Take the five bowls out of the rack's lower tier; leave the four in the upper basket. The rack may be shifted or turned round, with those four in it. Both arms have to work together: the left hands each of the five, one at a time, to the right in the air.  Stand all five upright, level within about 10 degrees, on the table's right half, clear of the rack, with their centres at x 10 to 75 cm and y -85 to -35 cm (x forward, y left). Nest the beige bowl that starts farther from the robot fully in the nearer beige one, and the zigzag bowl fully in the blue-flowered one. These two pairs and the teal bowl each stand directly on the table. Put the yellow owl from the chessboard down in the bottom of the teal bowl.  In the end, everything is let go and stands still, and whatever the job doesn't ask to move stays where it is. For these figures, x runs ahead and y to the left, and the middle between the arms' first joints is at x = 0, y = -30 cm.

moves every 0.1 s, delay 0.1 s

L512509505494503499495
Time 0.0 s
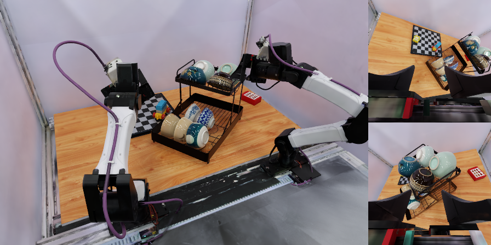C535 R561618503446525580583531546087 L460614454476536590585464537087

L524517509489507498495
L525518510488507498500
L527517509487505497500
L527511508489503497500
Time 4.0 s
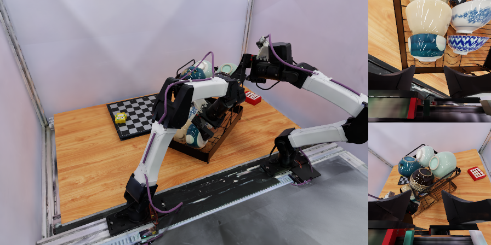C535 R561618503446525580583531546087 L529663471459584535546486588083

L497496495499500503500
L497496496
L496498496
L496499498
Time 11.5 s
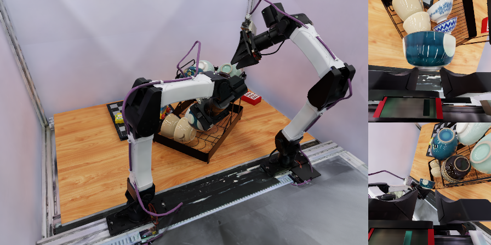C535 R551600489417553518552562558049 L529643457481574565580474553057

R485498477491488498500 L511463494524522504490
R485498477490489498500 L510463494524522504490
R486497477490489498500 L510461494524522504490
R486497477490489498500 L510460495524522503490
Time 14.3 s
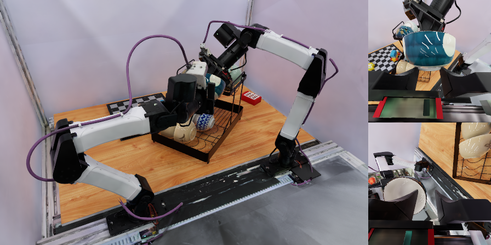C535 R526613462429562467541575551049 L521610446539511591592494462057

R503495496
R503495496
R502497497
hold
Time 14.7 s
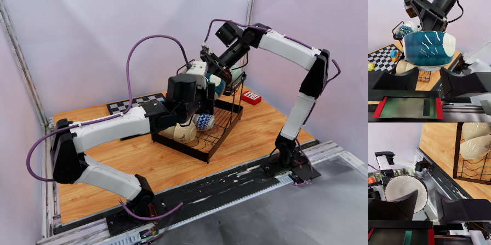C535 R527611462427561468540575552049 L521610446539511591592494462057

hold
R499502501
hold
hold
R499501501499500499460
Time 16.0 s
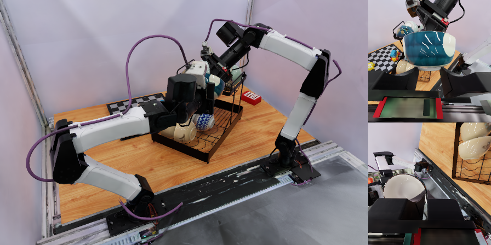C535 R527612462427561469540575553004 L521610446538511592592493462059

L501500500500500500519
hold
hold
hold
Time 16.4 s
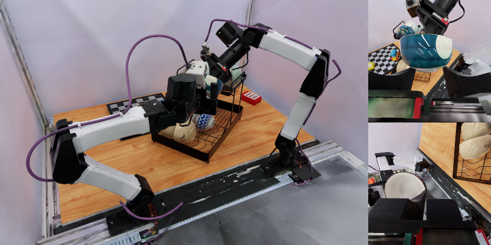C535 R527612462427561469541575552003 L521610446538512592592493462078

hold
L493508490499498500500
L485516479498497499500
L483519476498497499500
R514503498504500499498 L471533486494490500500
R528506496508501497498 L465546500490484503500
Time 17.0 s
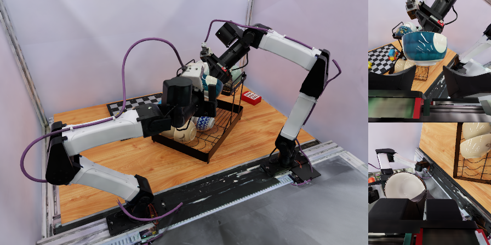C535 R527612461428561468541575552003 L519608440540507591591488461078

R531506496509501497498 L468550506489483505500
R540504495512502497498 L469555514487482506500
R544504495514502498498 L466553522486480505500
R540507497513503497498 L467548522488482505500
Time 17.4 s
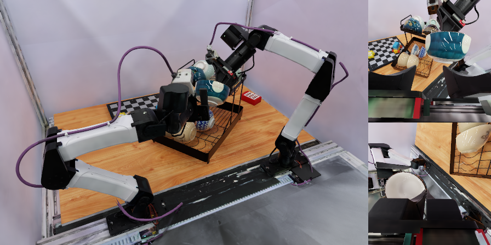C535 R534615459430565471543571556003 L512614441529512595595481474078

R541511499514503495498 L470549524486483504500
R541512502515503495498 L474550525485484504500
R536514504513503494498 L477546523486486503500
R540517505515504494498 L481547523485486502500
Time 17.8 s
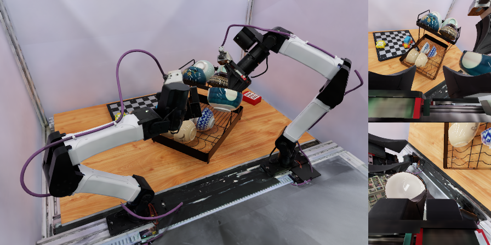C535 R545617457432570479545563563003 L504621451510520598597477495078

R543518506516504493498 L482545522484485500500
R537517507514504494498 L483539517486487500500
R538519509516504493498 L485535517486485499500
R538522512517504493498 L488530516487484497500
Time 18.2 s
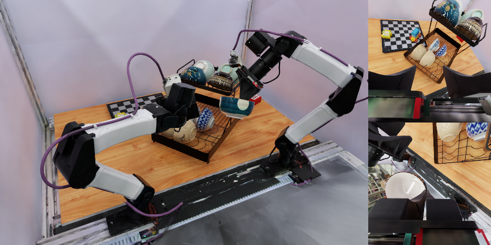C535 R556622457435575489549554569003 L500631459495532595597478512078

R532521512515503493498 L489523513489485498500
R532524516516504493498 L488527513488482498500
R530527520517503492498 L488529511487480498500
R525525520515503493498 L486524508489481499500
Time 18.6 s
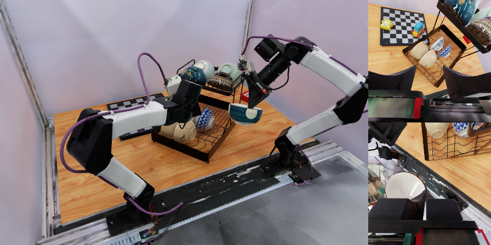C535 R565629458438579499553543573003 L502636465487541590593475525078

R521527525516503493498 L488526507488480500500
R517527529517502494498 L489527504487478500500
R513524527515502495498 L489522502489480501500
R509525532517502496498 L492525500487478502500
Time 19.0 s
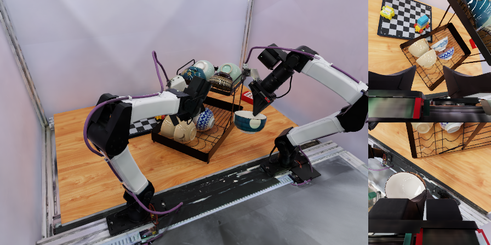C535 R571638463444583508558532575003 L505641470476550583587472541078

R505524536518501497498 L492526495486477502500
R503521533516502497498 L493520494488480503500
R504523535516502496498 L494524493487479504500
R503524536517502497498 L495526488486478505500
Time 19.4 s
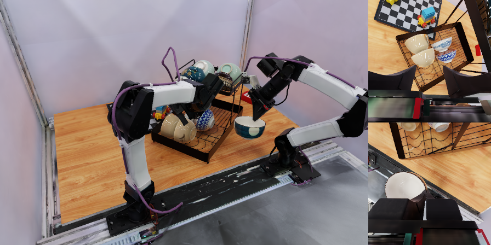C535 R573648469448584516559521578003 L510646475465560572575473560078

R503521533515502498498 L495520489487481505500
R504523532515502497498 L495525488486481505500
R502519532516502498498 L492526485486482506500
R502521531515502498498 L494525486486483505500
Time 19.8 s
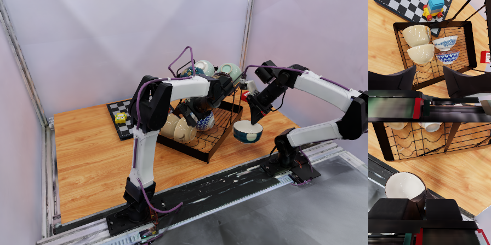C535 R574657474451584522560515579003 L515650478457566562564474572078

R503518527513502498498 L492528486486486506500
R502512524512503499498 L486527483487489507500
R501508521511502500498 L483522483489492507500
R501506519510502500498 L483517485491494507500
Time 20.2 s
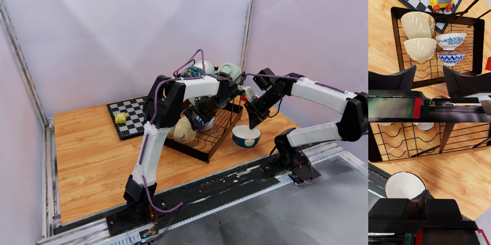C535 R575665478452584526560509579003 L519658479452571552554478581078

R502504517509502500498 L483514487492495507500
R502503516508503500498 L484513488492496507500
R503503516508503499498 L484513489491496507500
R503503515508503499498 L484513489491496507500
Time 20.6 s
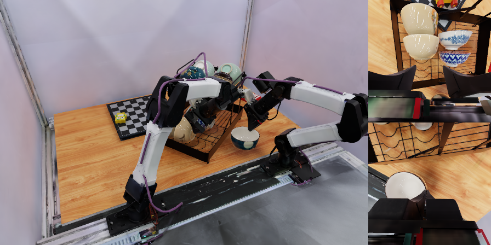C535 R574668480452583528560508580003 L520661479451572549551478583078

R503503515508503499498 L483512489492496508500
R503500514507503499498 L481510487492497508500
R503498513507503499498 L479507486492497509500
R503495513507503499498 L479504486492498509500
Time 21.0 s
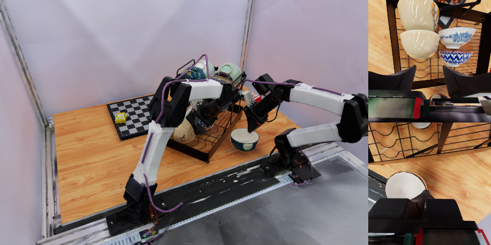C535 R574670480452583529560507580003 L521663480451573547550479584078

R503496512507503499498 L479504486492498509500
R504496511506502499498 L479504487492498509500
R504496511506502499498 L479505486492498509500
R503496510505502499498 L480504487493498508500
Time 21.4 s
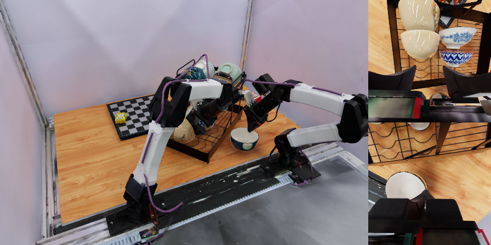C535 R574670481452582531561505579003 L521664480450573546550480584078

R502497508504502499498 L483502489494499507500
R501498505 L486501491496499506500
R500498503 L490501493497500505500
L493501495498500503500
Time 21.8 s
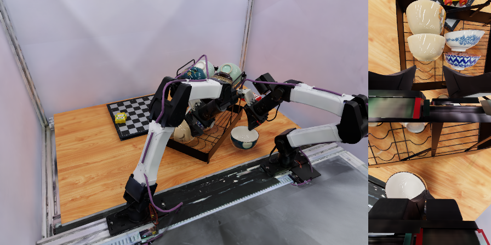C535 R575669483454582535562502578003 L518664478447573542549486586078

L496501497
L497501499
L498500500
hold
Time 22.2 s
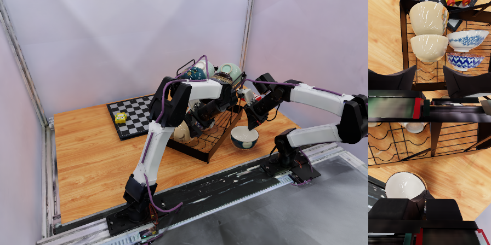C535 R575669484454582535562501578003 L516665476445573541549489586078

hold
hold
hold
hold
hold
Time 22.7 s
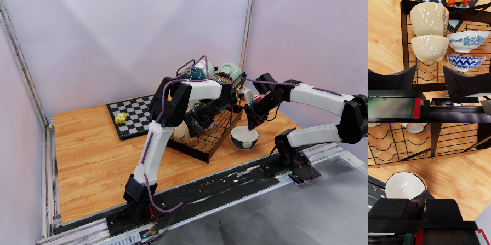C535 R575669484454582535562501578003 L516665477445573541549489586078

R501506499499501502498 L499508504
R503512499499502503498 L498514507502499499500
R504517498498503504498 L498519509
R503517496497502503498 L501514509502499498500
R501516495497501503498 L503513509502500498500
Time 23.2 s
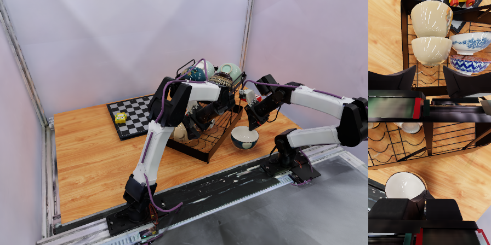C535 R577671484454580537565502576003 L514668477444572540548489587078

R499514496497500503498 L504513508
R500515496497500503498 L503515506
R500514496497500503498 L502516506
R500513495497500503498 L502516506
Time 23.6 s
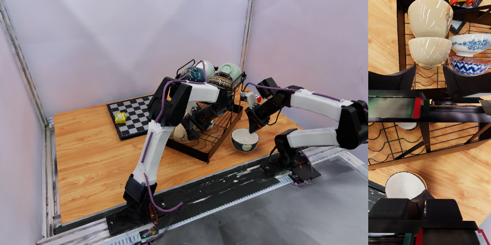C535 R577674484453580537566504575003 L514670479445572541547487587078

R499513495497500503498 L502516506
R500513495497500503498 L502515506
R499511495497500502498 L502512505
R499509495 L503509503
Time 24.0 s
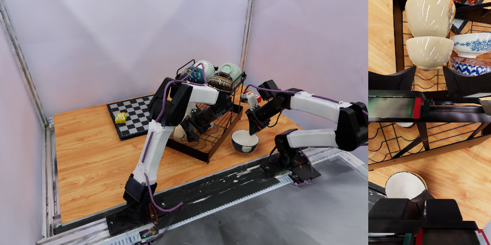C535 R578677484453580537568506574003 L514673480445572541547487587078

R498506495 L503507503
R498506495 L503506502
R499507495 L503506502
R499507495 L503506502
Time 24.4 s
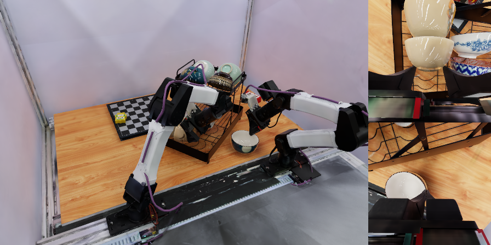C535 R578677484453580538568506573003 L514674480445572541547486587078

R499506495 L502506501
R499503496 L502503501
R499501498
hold
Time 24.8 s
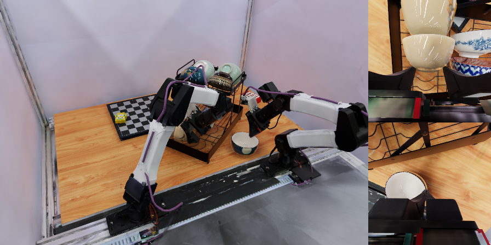C535 R577678483452580536567508574003 L514675480445572541548487587078

hold
hold
hold
hold
R500500500500500500528 L501500500501500499490
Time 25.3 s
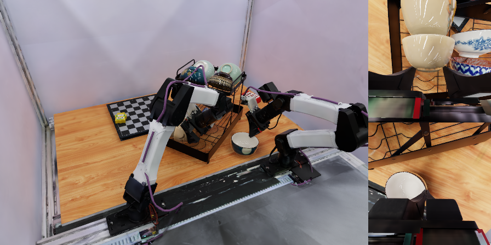C535 R577679483451580535567508574003 L514675480445572541548487587078

R500500500500500500528 L500500500501500499490
R503490501500501500524 L500500500501500499489
R506481500 L501498502501500499495
R512473500499504499500 L501498502501500499493
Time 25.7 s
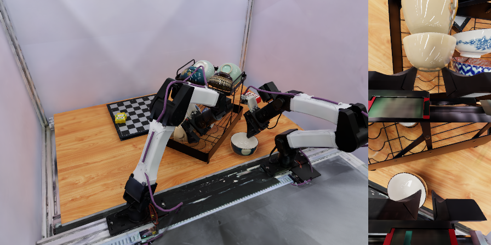C535 R577677483450579536567509574030 L514676480445573541548488587068

R516466501500505500500 L500498503502500499494
R525472500499507500518 L500498503502500499480
R531480497498508500518 L499497503502499499482
R535490495496508501513 L498494502498499493486
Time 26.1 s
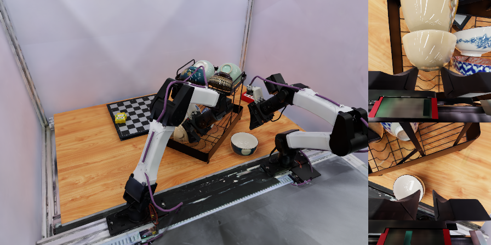C535 R581668486451576543573510567041 L514676480445573541549488586062

R535495494496507502500 L498490502494499487487
R533500493497506503500 L499487501491499481487
R529501493498504504500 L501484500489499478490
R526502494499502505500 L505482499489500479490
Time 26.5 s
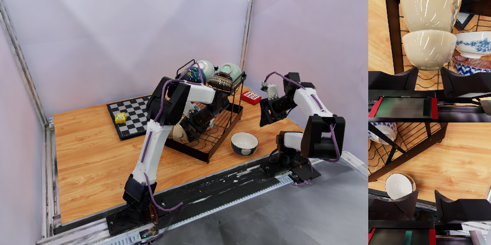C535 R594667488458575552585512552047 L514675480452580536547488588062

R524505494499501506500 L508481497490501480490
R523506496499502506500 L513478496492501483490
R522506497500502506500 L517476494494501485490
R519505498499503506500 L519471493497502489490
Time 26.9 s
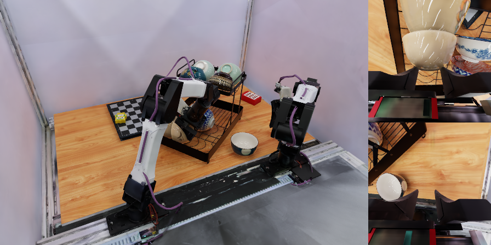C535 R605670489461574556590517540047 L513673480464589528543490590062

R517505498497504507500 L520468492498502491490
R511502497494505508500 L519457487503506498490
R506499497493505508500 L518448482507510504490
R500493497491505507500 L518448475511515508490
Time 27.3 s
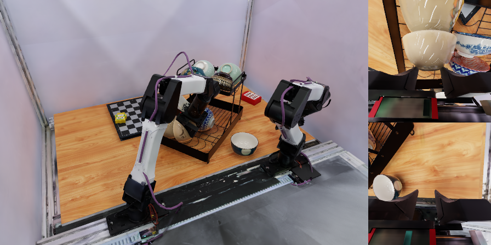C535 R612673489461574555592526530047 L516667479467590528544489589062

R496491495488505506500 L515448473515518511490
R491490493484506507500 L509453475516520512490
R487491489481505507500 L503463476516520514490
R482491485478505507500 L502470480516520514490
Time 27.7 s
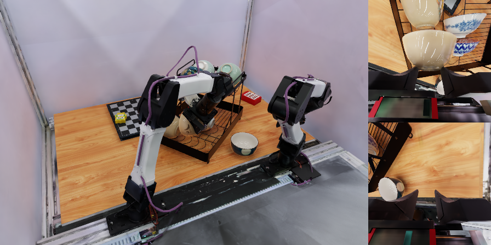C535 R612671490461575553592530526047 L521657471466584543560484579062

R480491483476506507500 L505473482517521513490
R478490481476505506500 L508473484518521512490
R477489480475506506500 L510472486519522511490
R477489479474505506500 L513473488520522511490
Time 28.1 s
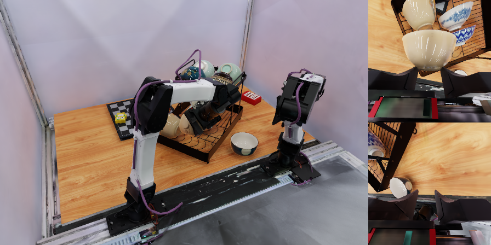C535 R606668488457580542590538519047 L521654463466574558577486562062

R476488479474505505500 L515476490520522511490
R476487479474504505500 L518479493519521512490
R475487479474504504500 L521481495519521511490
R475486479474504503500 L524483498519521511490
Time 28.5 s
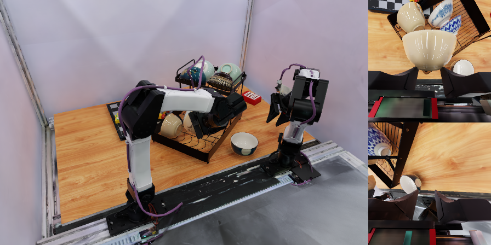C535 R598665486453584528588545512047 L524653457473561574591490541062

R475485479474503503500 L526484499520521511490
R475484479474503502500 L530485501520521510490
R475484479475503502500 L534485503520521509490
R474484478475502501500 L538487505520520509490
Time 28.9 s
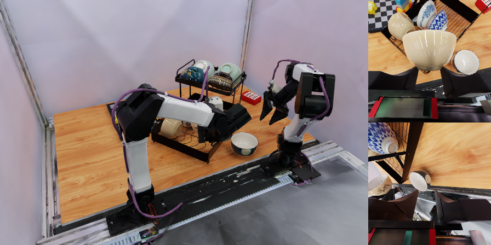C535 R590661483449585513586551504047 L529656455484549586598501519062

R474483478475502501500 L541487506520520508490
R474482479475502501500 L545489508520520508490
R473481480475502501500 L548495509519521508490
R472480480475502502500 L551501510518521509490
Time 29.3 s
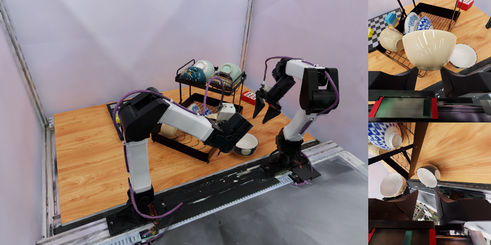C535 R581657480448585497585552496047 L537659456497536593599513498062

R471479480475501503500 L553502510517522508490
R480483483480502502500 L546494507514517503490
R485494479485502501500 L537485503510513497490
R489503475490502500500 L528478500507509493490
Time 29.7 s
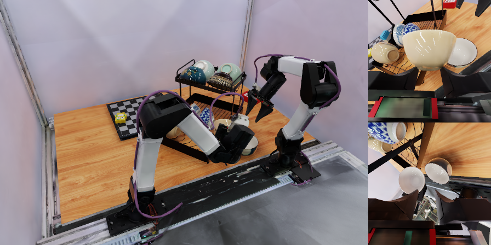C535 R573654478445582484584554488047 L544666459506526596594530486062

R490508473492501499500 L523479499505507491490
R494507477493501499500 L520484497503507492490
R495506482494501499500 L519486497502506492490
R496507485495501499500 L517488497502506493490
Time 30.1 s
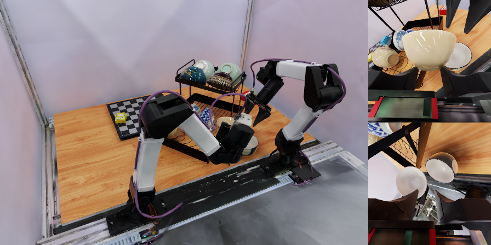C535 R570656473445581481583553485047 L547663460510522597594529484062

R496508482495500499500 L513490498501504494490
R497506483495500499500 L508492500501502496490
R498505484496500499500 L504494501501501497490
R498505485495500499500 L502495501
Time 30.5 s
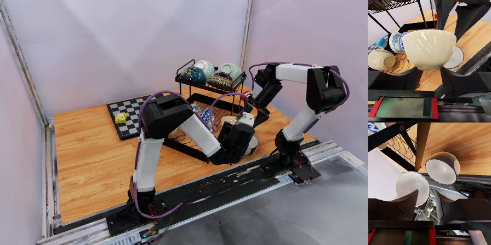C535 R568658471444581481583553484047 L550662459515521597594526480062

R498506484495499498500 L502495501
R499505485495499498500 L500497500
R500503487496499498500 L500497500
R502502489496500498500 L500497500
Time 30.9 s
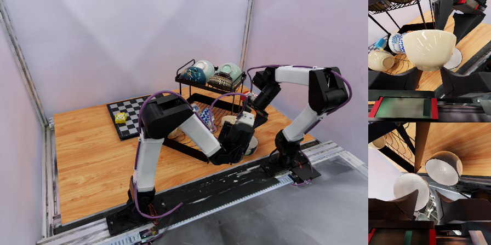C535 R567660469444581481583553484047 L551661459516520597595525480062

R503501489496500498500 L500498500
R504501489495499498500 L500498500
R504501488495499498500 L500498500
R504501489495499498500 L500498500
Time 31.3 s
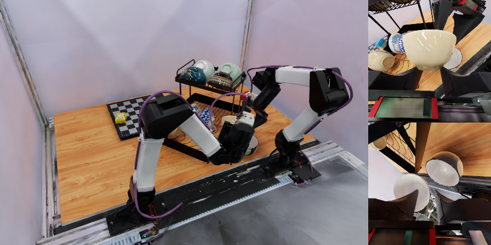C535 R566660469444581482583554484047 L551661459516520597595525480062

R504501489495499498500 L500498500
R504500491496499498500 L500498501
R503500493497499499500 L500498501
R502500495 L500498501
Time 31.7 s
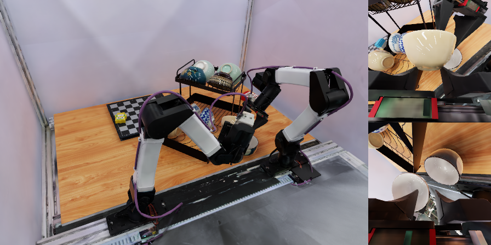C535 R567660468445581479583552482047 L551661459516520597595525479062

R501500498
hold
hold
hold
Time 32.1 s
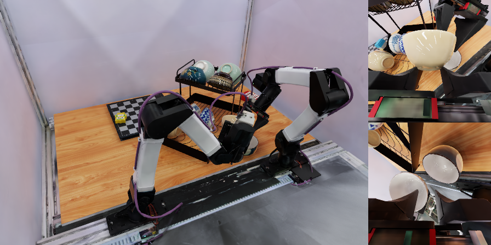C535 R567660467446581477584551482047 L551661459516520597595524480062

hold
R499500501501500500460
R499500501501500500460
R499500501501500500465
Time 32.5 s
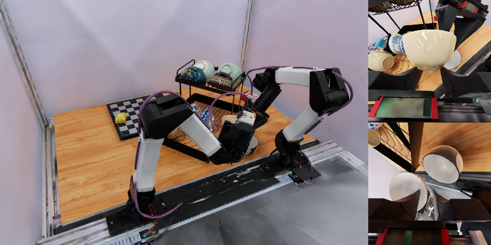C535 R567660467446581477584551482022 L551661459516520597595524480062

R499500501500500500493
hold
hold
hold
L500502500499500501520
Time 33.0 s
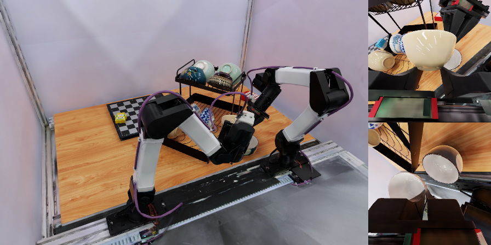C535 R567660467446581478584551482005 L551660459515520597595524480062

L500501500499500500520
L500502500499500500517
L497506499
L497508498
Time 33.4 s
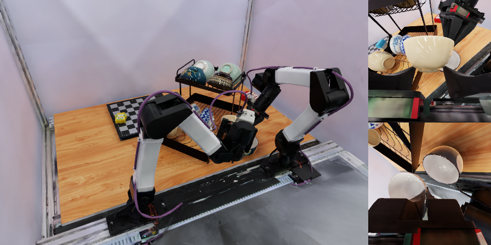C535 R567660467446581478584552483005 L551659459515519597595523480080

L497508498
L497508498
L490510486498499502500
L483512473498497501500
L480513469498496500500
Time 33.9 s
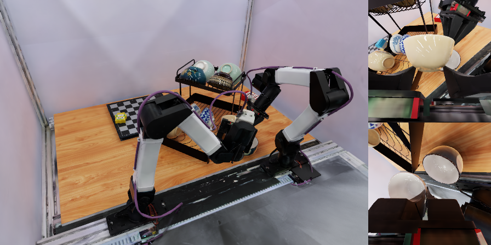C535 R567660467446581477584551483005 L551660458515520597595523480080

R509497508505502498496 L469508475497490497500
R518494515511504495496 L457506486495483494500
R518494514511503495496 L459506493496483496500
R522491518515503494496 L456504502495481495500
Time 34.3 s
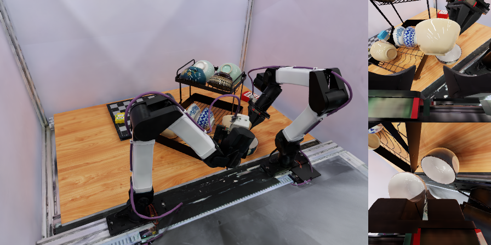C535 R569661468447583481585550482005 L545659451511522597598516486080

R524490518516502493496 L453506511493479496500
R521491515513502494496 L461508511494482499500
R523491517515502493496 L460500518494480496500
R525491516516502492496 L462495520494479494500
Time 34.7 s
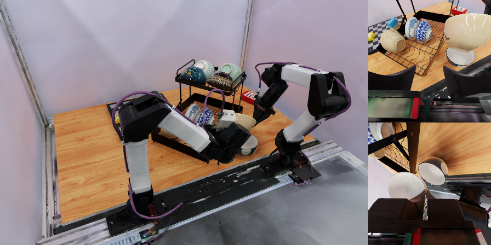C535 R575659473451587493587547484005 L535659452497528596600510501080

R522492514514502493496 L467496518495482496500
R525491517517502492496 L465495520495481495500
R527492518518502491496 L464498519493480494500
R533492521520504490496 L461498523492477493500
